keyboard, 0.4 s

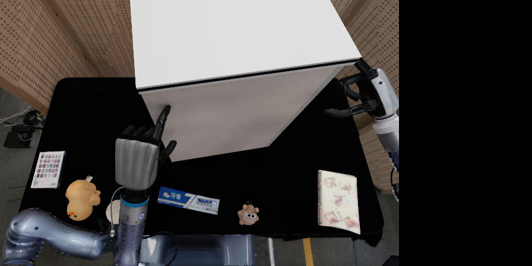R 286 399 264, -99 -13 -9, -2 -45 89, 95, tips -12 80 134, -17 159 142, -21 85 84, -35 80 71, -51 87 61. L -65 432 187, 48 35 80, -3 -91 41, 90, tips -18 83 133, -12 158 137, 6 84 83, 22 84 71, 39 90 64. Camera 886, 0 93 38, 100 -1 0

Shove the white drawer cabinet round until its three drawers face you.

R> a3 s5 q1 L> a4 z5
